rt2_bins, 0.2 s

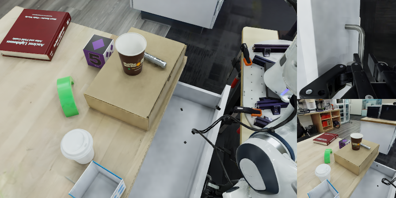R 230 443 -122, 42 -9 -91, -89 17 -42, 20. Camera 387 614 647, 11 -53 -84, -98 -21 0

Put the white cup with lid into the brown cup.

0 127 128 130 128 128 128 198
